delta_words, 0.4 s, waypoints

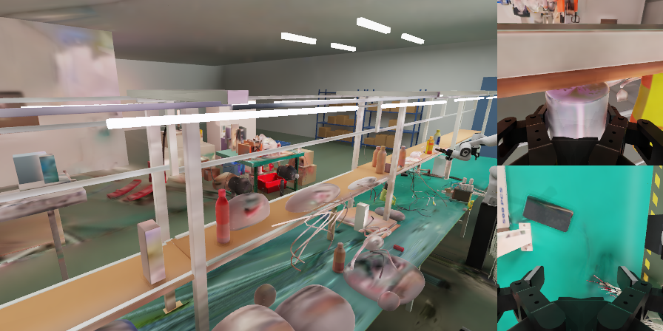R 2798 849 3265, -1 100 2, 64 2 -76, 85. L 2181 671 3047, -86 -22 46, -47 0 -88, 56. Camera 1160, 0 27 96, 100 0 0

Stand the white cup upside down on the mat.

L right 1 up 1 away 1 tipaway 0 close 40
